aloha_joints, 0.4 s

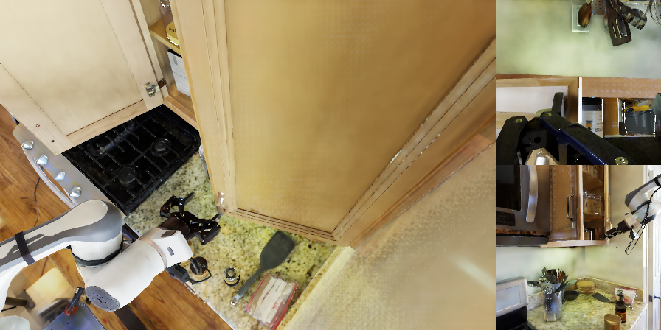R joints -32 -19 20 -130 77 157 -81, 621 -98 526, 87 14 -48, -16 99 -1, 89. Camera 463 -385 1361, 34 31 -89, 68 -73 1
[-0.555, -0.326, 0.352, -2.265, 1.341, 2.743, -1.407, 1.00]

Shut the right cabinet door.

[-0.547, -0.129, 0.448, -2.095, 1.270, 2.889, -1.315, 1.00]
